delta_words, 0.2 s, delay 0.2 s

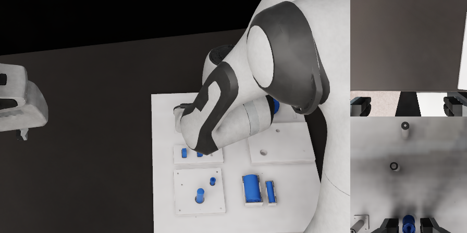R 101 940 582, 1 100 0, 100 -1 5, 23. L -304 655 399, 0 100 -2, 99 0 16, 78. Camera 963, 0 83 56, 100 0 0

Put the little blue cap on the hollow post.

R down 2 close 6
